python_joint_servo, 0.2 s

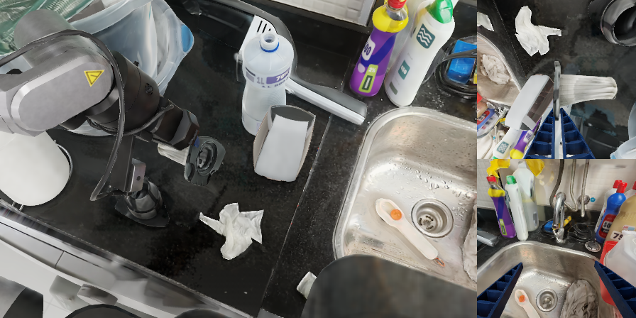R joints -8 -15 -41 -136 123 -77 64, 436 -312 161, 92 26 -28, 28 -96 3, 101. L joints -81 110 -65 -118 -57 -63 69, 350 266 167, 24 -36 -90, 15 93 -33, 7. Camera 31 70 813, 43 16 -89, 34 -94 0
right.servo_j([-0.148, -0.260, -0.723, -2.380, 2.148, -1.342, 1.120])
right.gripper.move(0.101)
left.servo_j([-1.407, 1.922, -1.131, -2.066, -1.001, -1.091, 1.200])
left.gripper.move(0.007)

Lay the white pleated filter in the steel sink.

left.servo_j([-1.410, 1.922, -1.128, -2.065, -0.998, -1.092, 1.199])
left.gripper.move(0.000)
